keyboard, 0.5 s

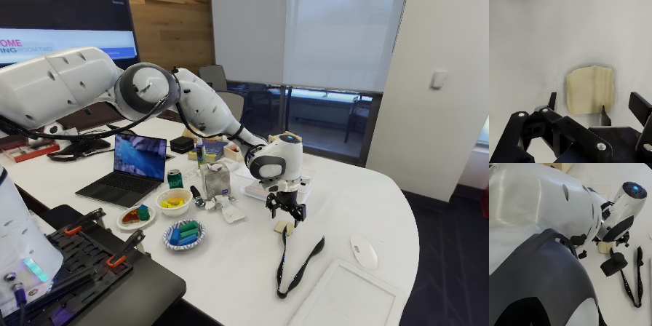R 140 610 703, 2 100 4, 83 1 -56, 88. Camera 642, -1 45 89, 100 2 0

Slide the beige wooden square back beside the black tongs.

> a3 f9 s2 x40
